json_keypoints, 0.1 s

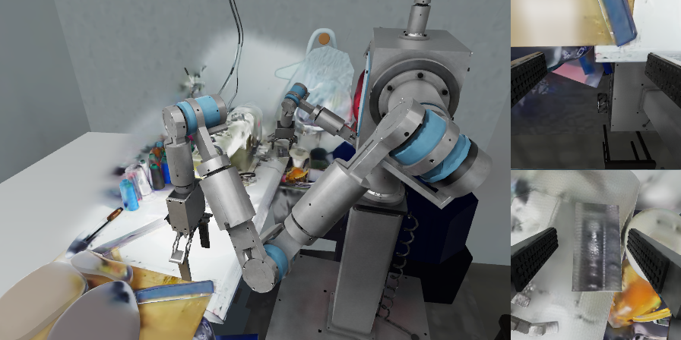R 403 -497 24, 18 -57 -80, -96 -27 -3, 72. L 409 399 168, -1 -2 -100, 0 -100 2, 92. Camera 123 890 754, 24 -82 -52, -96 -28 -1
{"right": {"points": [381.2, -429.0, 120.2, 447.5, -484.8, 25.4, 359.0, -509.8, 22.8]}, "left": {"points": [410.4, 401.9, 287.6, 409.3, 342.8, 169.0, 409.5, 455.1, 166.3]}}

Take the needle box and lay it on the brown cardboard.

{"right": {"points": [381.1, -429.0, 117.3, 448.1, -484.6, 22.4, 358.2, -510.0, 19.8]}, "left": {"points": [410.3, 401.9, 287.6, 409.2, 343.0, 169.0, 409.4, 455.2, 166.3]}}
